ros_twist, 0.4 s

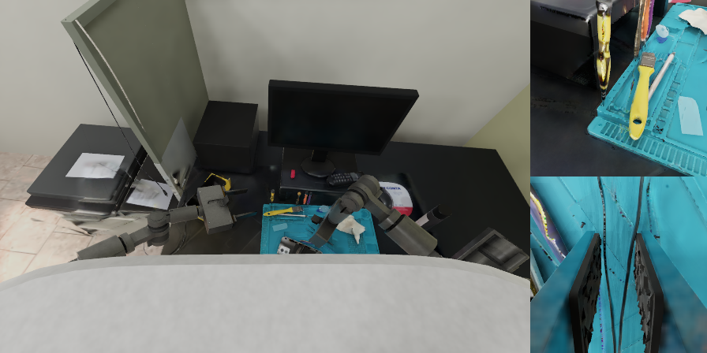R 381 -207 40, 8 10 -99, 79 -61 0, 15. L 469 62 137, 35 -88 -31, -93 -37 1, 94. Base. Camera 63 0 910, 56 0 -83, 0 -100 0

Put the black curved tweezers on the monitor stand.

right_twist: {linear: {x: 0.013, y: 0.000, z: 0.018}, angular: {x: -0.01, y: 0.01, z: 0.04}}
right_gripper: {position: 0.012}
left_twist: {linear: {x: 0.000, y: 0.000, z: 0.000}, angular: {x: 0.00, y: 0.00, z: 0.00}}
left_gripper: {position: 0.094}
cmd_vel: {linear: {x: 0.000, y: 0.000}, angular: {z: 0.000}}
